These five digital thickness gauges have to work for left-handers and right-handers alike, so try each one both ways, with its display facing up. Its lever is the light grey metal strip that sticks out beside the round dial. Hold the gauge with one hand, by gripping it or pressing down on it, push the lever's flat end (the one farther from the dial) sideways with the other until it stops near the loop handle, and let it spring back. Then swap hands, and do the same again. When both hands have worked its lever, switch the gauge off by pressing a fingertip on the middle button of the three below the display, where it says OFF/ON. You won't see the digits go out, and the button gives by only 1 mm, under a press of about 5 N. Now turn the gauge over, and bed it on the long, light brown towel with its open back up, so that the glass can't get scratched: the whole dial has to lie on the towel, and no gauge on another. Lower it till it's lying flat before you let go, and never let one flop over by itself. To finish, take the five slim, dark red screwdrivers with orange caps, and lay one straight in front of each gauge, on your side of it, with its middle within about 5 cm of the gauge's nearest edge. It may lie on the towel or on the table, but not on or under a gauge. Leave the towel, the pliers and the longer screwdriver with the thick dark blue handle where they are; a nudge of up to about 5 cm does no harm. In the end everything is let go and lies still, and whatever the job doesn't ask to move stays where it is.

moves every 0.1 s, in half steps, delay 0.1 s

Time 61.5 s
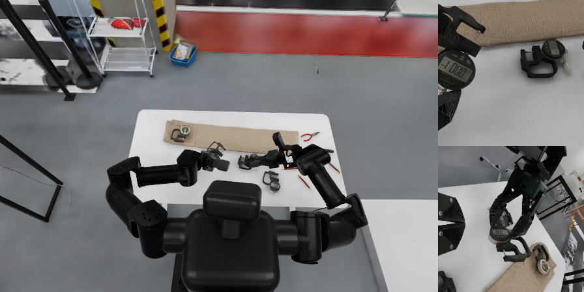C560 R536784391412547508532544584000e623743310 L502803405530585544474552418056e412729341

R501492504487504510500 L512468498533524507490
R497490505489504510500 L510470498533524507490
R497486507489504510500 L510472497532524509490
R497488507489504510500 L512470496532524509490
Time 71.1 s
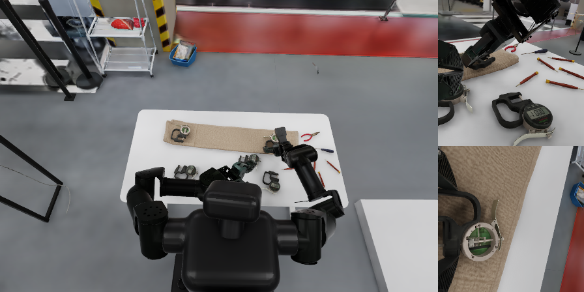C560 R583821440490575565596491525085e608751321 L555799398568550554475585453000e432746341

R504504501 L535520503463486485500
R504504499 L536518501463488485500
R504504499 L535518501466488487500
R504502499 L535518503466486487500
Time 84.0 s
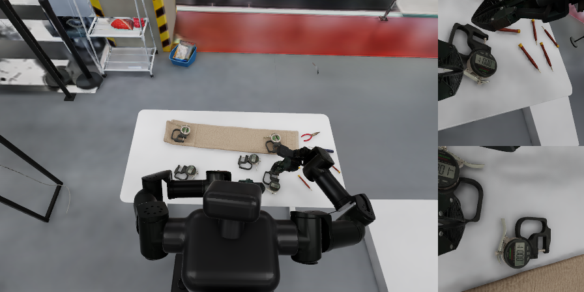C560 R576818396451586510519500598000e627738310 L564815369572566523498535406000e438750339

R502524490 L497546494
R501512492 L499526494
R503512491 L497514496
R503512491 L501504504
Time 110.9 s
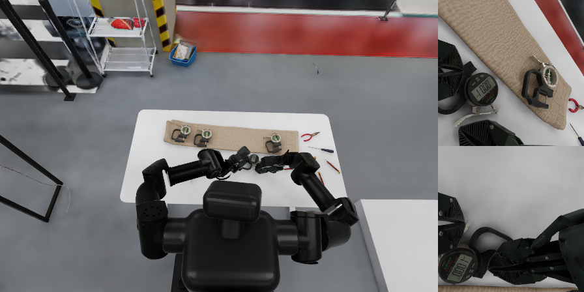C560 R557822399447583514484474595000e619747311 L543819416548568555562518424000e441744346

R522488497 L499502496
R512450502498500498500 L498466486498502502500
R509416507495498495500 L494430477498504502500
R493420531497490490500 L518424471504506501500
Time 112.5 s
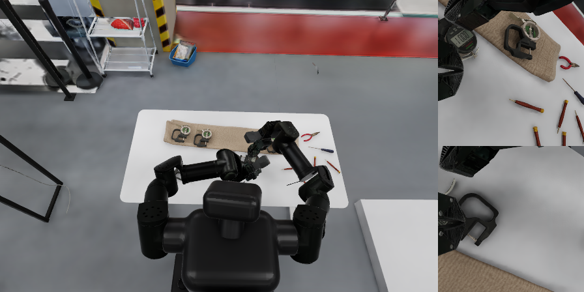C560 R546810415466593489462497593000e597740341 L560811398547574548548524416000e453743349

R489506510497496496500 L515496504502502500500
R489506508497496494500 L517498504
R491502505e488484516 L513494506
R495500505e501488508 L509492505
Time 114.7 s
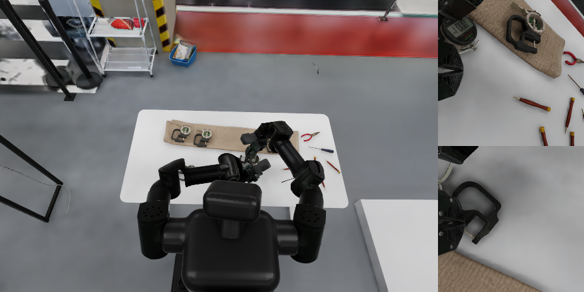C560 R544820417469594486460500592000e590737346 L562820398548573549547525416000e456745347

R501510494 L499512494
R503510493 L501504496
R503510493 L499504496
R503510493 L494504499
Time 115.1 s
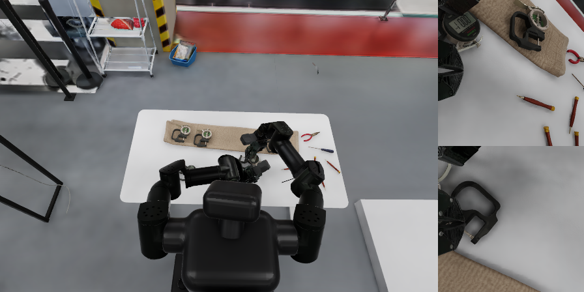C560 R544820417468594487460499591000e590738346 L562821398548573548547525416000e456745347

R503510493 L490504500
R503508493 L480502503
R503508493 L475502506
R503508493 L473504508
R503508493 L479504505
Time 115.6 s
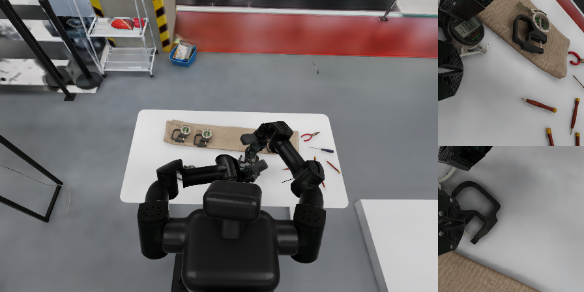C560 R544820417468594487460499592000e590738346 L559821399548573548547525415000e453745347

R503508493 L486504502
R503508493 L490506502
R503508493 L504506497
R503508493 L515506494
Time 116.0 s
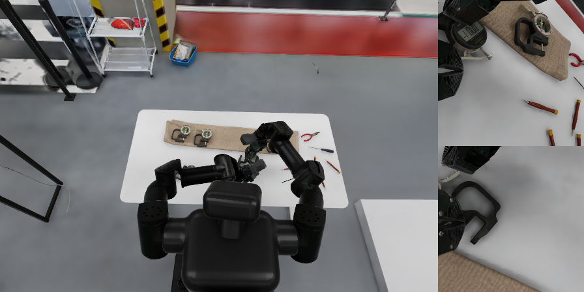C560 R544820417468594487460499592000e590738346 L558821399548573548547525415000e452745347

R502504498 L517500493
R500498500 L511494492
R502472500500504500500 L503466495
R502448502502506502500 L499438496
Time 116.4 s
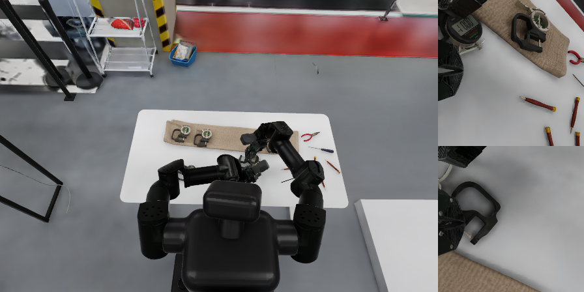C560 R544820417469594486460500592000e591738346 L561820397547574548547525415000e454745347

R507458509511514504500 L483448496
R512482510513518504500 L472474490
R514498502509516503500 L469494484
R511494504507514503500 L478494485
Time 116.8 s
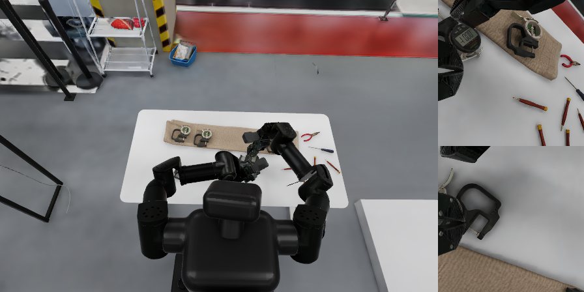C560 R546814418466594495470495595000e598740341 L557812396548573548547525416000e450743348

R505494503504508501500 L484496490
R505494503504506501500 L487498494
R503494506507508503500 L487498492
R507496505507510503500 L485498492
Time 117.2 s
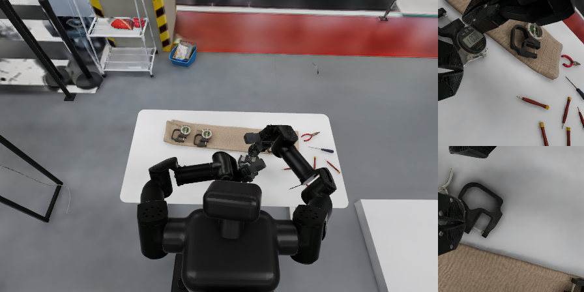C560 R548814418465594500477491597000e601741338 L555811394548573548547525415000e447743348

R505496503507510503500 L486498490
R505494505506510501500 L485498492
R503494504504506501500 L489500494
R498494502 L493500497
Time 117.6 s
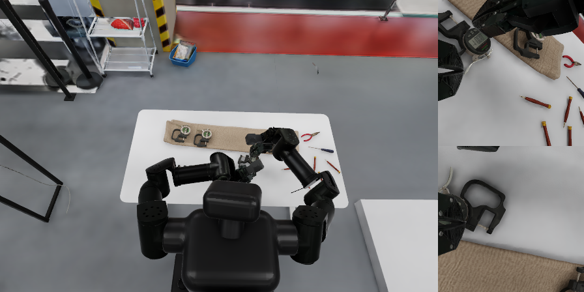C560 R549814419465593506484487598000e603743335 L552810393548573548547525415000e444743347

R500496502 L497500496
R499494504 L496502499
R499494504 L496502499
R499496504
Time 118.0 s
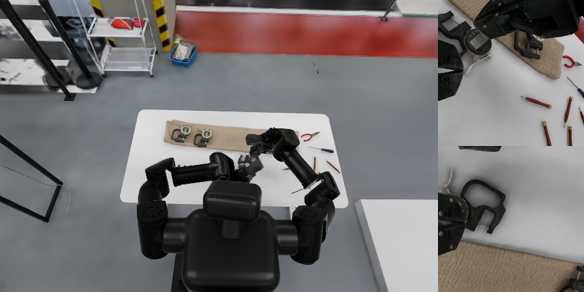C560 R549814419464593507485487598000e604743334 L552810393548573548547525415000e444743347

R498496502
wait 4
R500508500
R502514500
R501518496
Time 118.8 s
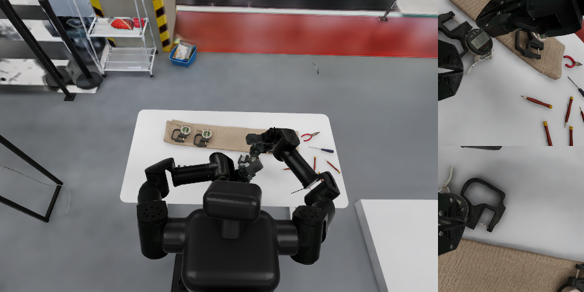C560 R549814419464593508485486598000e604743334 L551811393548574548547525415000e444743347

R499516494
R497514494
R497514496
R499516494
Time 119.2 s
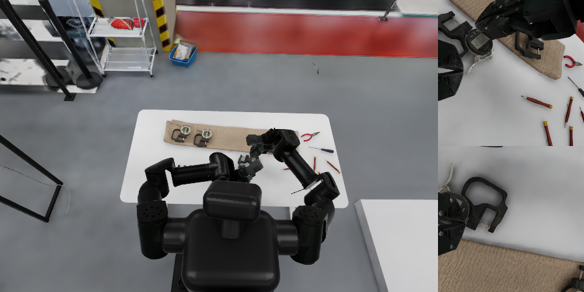C560 R550816419464593508485486598000e604743334 L551811393548574548547525415000e444743347

R501518492
R499512492
R499508494
R499508494
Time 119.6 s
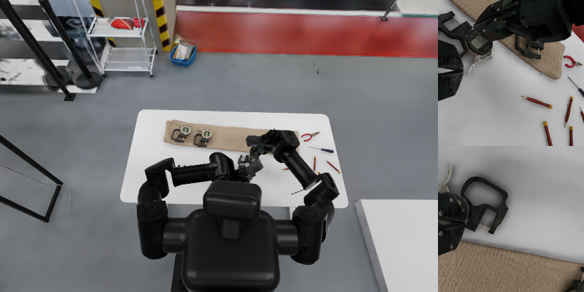C560 R550817419464593508485486598000e603744334 L551811393548574548547525415000e443743347

R499508494
R499508494
R499508494
R499506494
R499506494
R499506494
R499504494
R499504496
R499506496
R501506496
R501504496
R501504496
R501504496
R501504496
R500494498 L496498501493498497500
R498482500 L492496499487494494500
R504482497492500499540 L484490504484490490500
R512486498488500498540 L480490503480490489500
R518488497486502498540 L478488503480490487500
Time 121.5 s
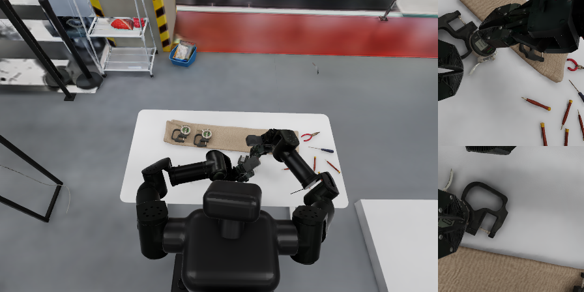C560 R550817417465594502484491598016e603743335 L549810392549576543552514416000e441743346

R519488493486502498540 L481484505480488487500
R516494498492500499532 L480486503480488487500
R509498503498500500521 L481486505480490487500
R503512504500500500509 L477488506480488487500
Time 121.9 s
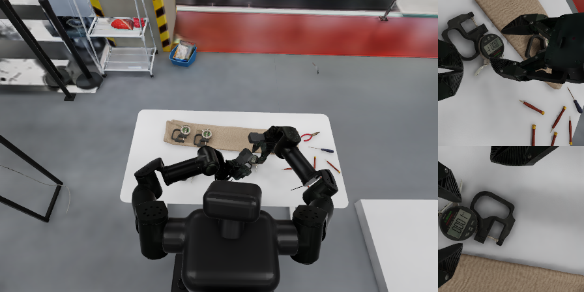C560 R554817414466594494485501599063e602742337 L545807392553577535558497419000e435743345

R499524506 L477488506480488487500
R499522506 L478490503480488489500
R499514504 L479488505480488489500
R499506506502502500492 L479488505480488487500
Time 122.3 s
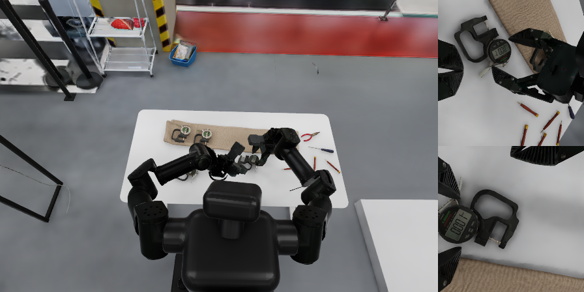C560 R554821414466594494484501599068e600742338 L541805392557577528564479426000e430743343

R499502506502500500492 L477488508480488487500
R499498506502500502460 L477488506480488487500
R501496508502500502460 L477488506480488489500e486506486
R503490506502502500460 L477490506480488489500e486506486
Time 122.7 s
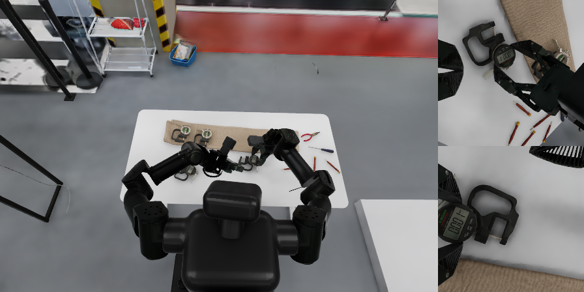C560 R553823414466594494484501599055e600743337 L536802392562575521566463435000e426742341

R503484506502502500460 L479488505480488487500
R499454506505498503460 L477490506480490487500
R497428509509498505490 L477490506480490487500
R487434510522494513490 L476490504480488489500
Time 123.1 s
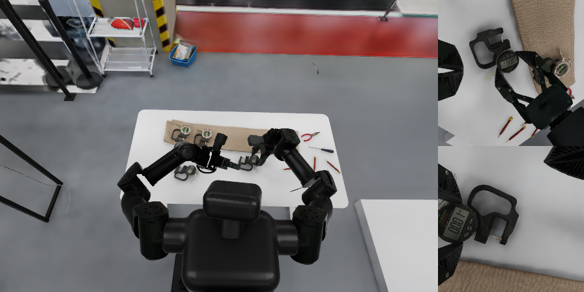C560 R553819413466594494484500599055e602743336 L532799393568572515567448447000e423743339

R476456504531488520490 L476490504480488489500
R477470493532488522490 L476490504480488489500
R475468494534488521490 L477490506480488489500
R475466494534488521490 L476490504480490487500
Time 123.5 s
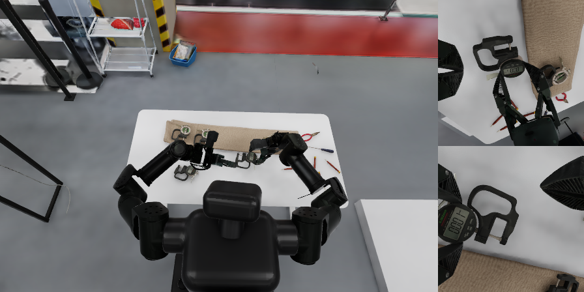C560 R547811413453588510477477595055e611744327 L528797393573568510565435461000e420742337

R472468492532488522490 L476490504480490487500
R475468494531488520490 L475492506478488489540
R473466494533488519490 L476490504478488489540
R473466496534488521490 L477490506480488489540
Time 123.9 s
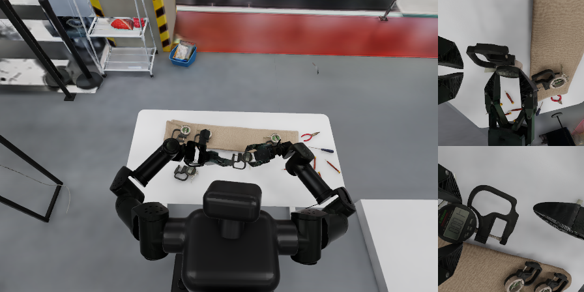C560 R540806411439576524474453584055e616745318 L523794393578562505561424476016e417742335

R475468494534488521490 L476492504480488489540
R477468495533488519490 L476492504480488489540
R477468495531488520490 L476492504480490489540
R475466498532490522490 L476490504480490489534
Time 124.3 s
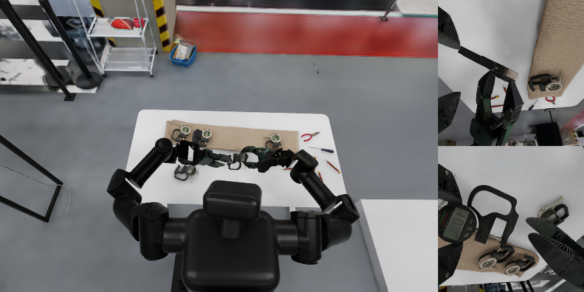C560 R533800408426558533475431568055e619746313 L519792393583556503556417493069e415741334

R475468498533490519490e491514491 L477490506480488487522
R471468496533488519490 L474492504478488489511
R467464497532488523490 L474492502478488489500
R469464499532488522490 L476492504480490489500e496508488
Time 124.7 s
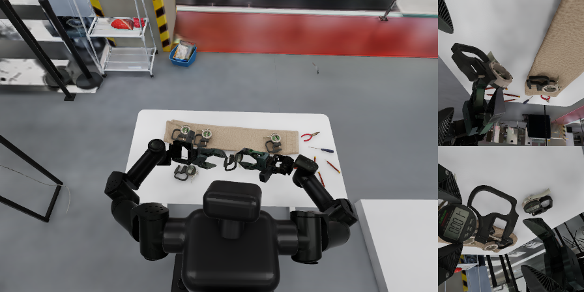C560 R527796406415539537481414547055e617749311 L514789394588548502548413510097e413741332

R472462500534488521490 L476496502480490489500e498508488
R483468507520494513490 L488496504489492492500
R487474508516496512490 L488498502489494496500
R483466507522494515490 L488494502487494492500
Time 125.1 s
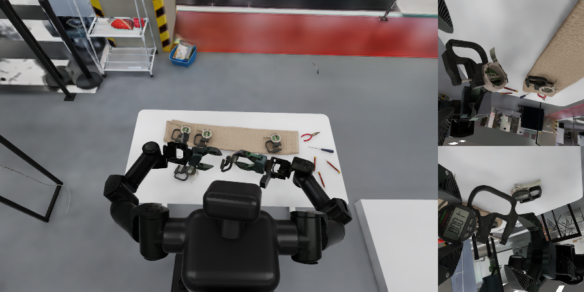C560 R522792404409522536489405531055e614751313 L511787394591542502541411523097e413742331

R480470503520492513490 L484498502487494494500
R489474508513496508490 L490500502491496497500
R491476507513498508490 L492502501493496497500
R491474505516496510490 L492500501491494495500
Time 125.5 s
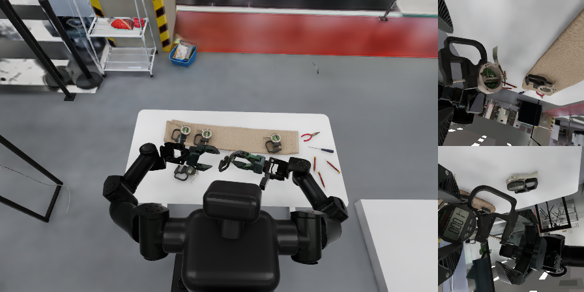C560 R519790403407512534494402520055e611752315 L509786394592538502536412530097e412742330

R488476504516494512490 L492500499491494495500
R489474506516494512490 L492502499491496497500
R489478506513496508490 L494500499491496497500
R491478507511498506490 L494502501493496497500
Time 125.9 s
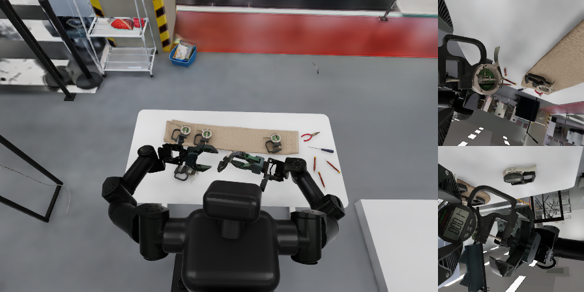C560 R517788402405503530500401510055e609752318 L507785394594535503532413537097e411742329

R495480509509498507490 L496504501495498497500
R500482510507498505490
R500484510
R499484508
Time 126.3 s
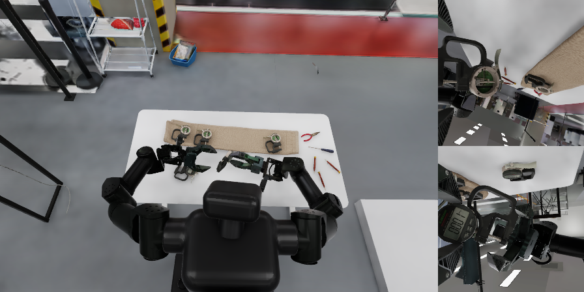C560 R516787402404499529502400506055e607752319 L506785394594534503530413539097e411742329

R499484508
R499484508
R499486506
R501490504
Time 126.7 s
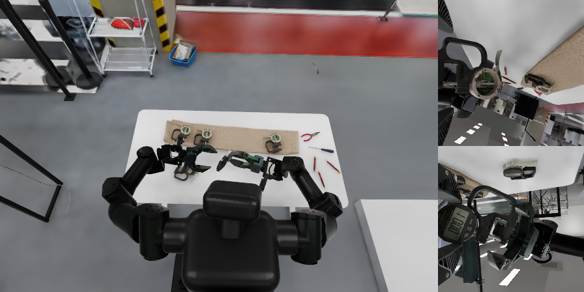C560 R516786402404499529503400505055e607752320 L506785394594534503530413539097e411742329

R500494502
hold
hold
hold
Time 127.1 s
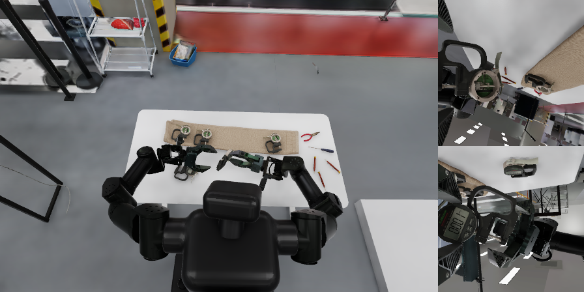C560 R516785403404498529504400505055e607752320 L506785394594534503530413539097e411742329

L508504501504500497500
L518508499505500495500
L532516499505500493500
L540518500505500493500
L536514499
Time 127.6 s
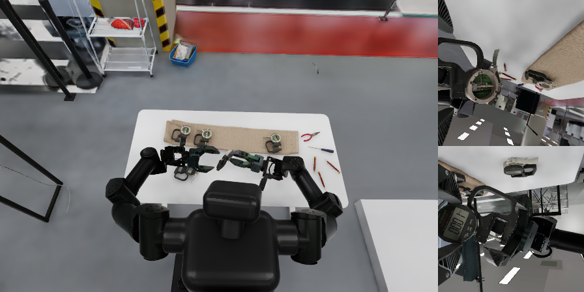C560 R516785403404498529504400505055e607752320 L511787394595530504526411536097e414745329

L525510502
L510506502500500500460
L502504502500500500460
L498502500500500502460
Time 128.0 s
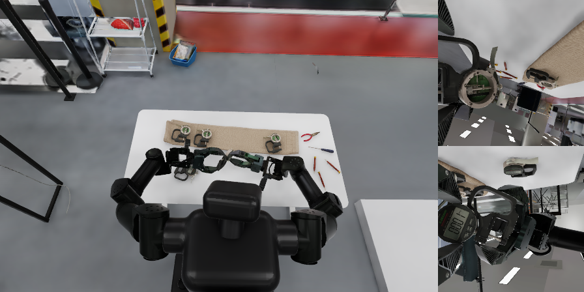C560 R516785403404498529504400505055e607752320 L516789394596529504525410536089e417747330

L500500500500500502460
L500500500500500500460
L500502500500500500460
R500502500500500500514
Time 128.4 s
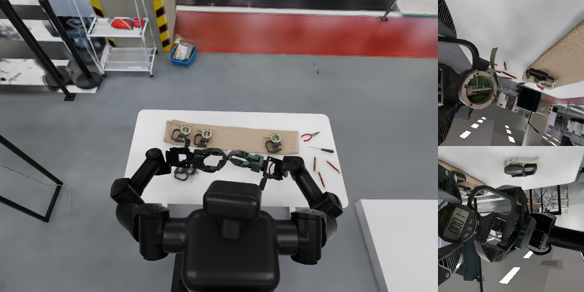C560 R516785403404498529504400505055e607752320 L516789394596529504525410536085e417747330

R500502500500500500513
R500502500500500500511
R500502500498500498505
hold
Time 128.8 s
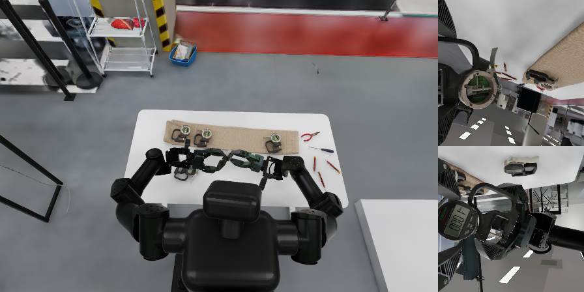C560 R516785403404498529504400505067e607752320 L516789394596529504526410536085e417747330

hold
hold
hold
R521502489 L500498502502498502490
R541502480 L501500504503498504490
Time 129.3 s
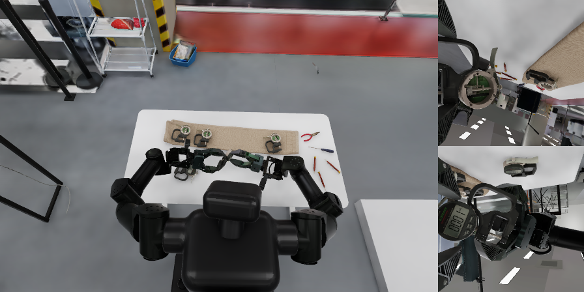C560 R516785402404498529504400505067e608752319 L516789394595529505526410536085e417746330

R559506477490508502500 L498510516513500516490
R563506478482512501500 L499518535521500529490
R556512485472516502500 L499512547525498533490
R546510499468520503500 L501512548525498533490
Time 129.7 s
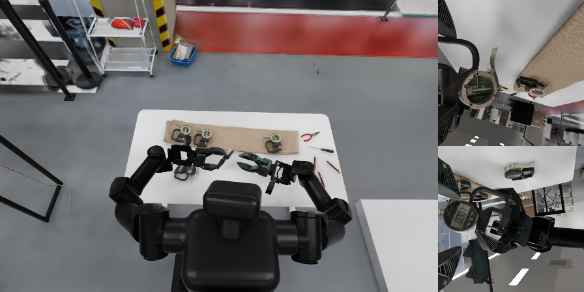C560 R527785399406500534505401514067e615750312 L516793399590542509539412527085e417745331

R541512502466522503500 L501516548523498533490
R541512502466522503500 L504514550523500533490
R540512500466520503500 L505514548525500531490
R538510500466520503500 L503516548525498531490
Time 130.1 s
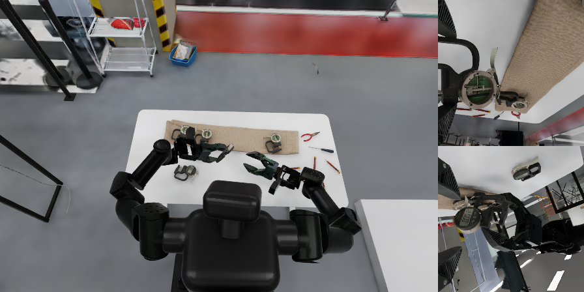C560 R536787400413508548512408536067e620749302 L515797409577561519559420514085e418743334

R538510500466520503460 L503518546523498533490
R538510498466520503460 L505516548523500533490
R538510500466520503460 L506514550525500533490
R538510498466520503460 L502516550525498533490
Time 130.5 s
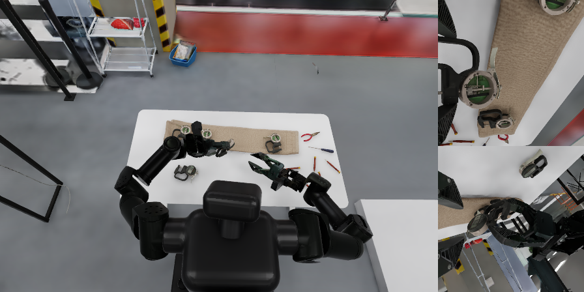C560 R544789402421519558521420555035e626744294 L514802419561573531577436502085e422743338

R538510498466520503470 L503516548523498531490
R536510499466518503484 L503516548523500531490
R536508501466518503500 L502516550523500533490e545506517
R536508501466520503500 L502518550523498535490e549508517
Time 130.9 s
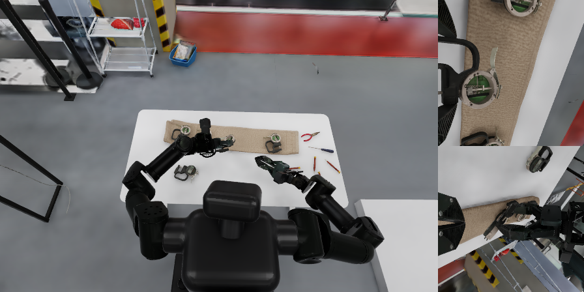C560 R553791403429532563533436570000e631738289 L514806429542579544590456494085e429742342

R536506501466520503500 L504516550525496531490
R536506501466520503500 L502516550525498531490
R537506503468520503500e510482497 L499520549523498533490
R535506503468518505500e506488499 L502520550523498535490
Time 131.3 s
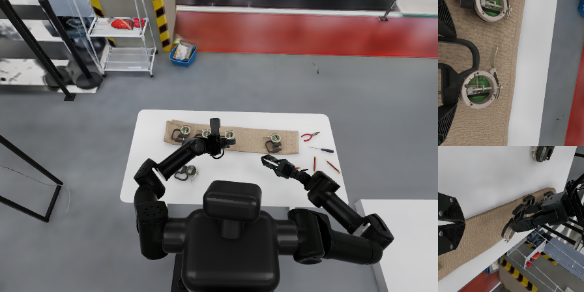C560 R561793403438547563546456577000e635732289 L514810439523578558597480490085e439743346

R535504503468520505500 L502530538521498529490
R535502505468520503500 L500536524515498522490
R519494505482510503500 L496526511510498513490
R517494507484510502500 L499522504
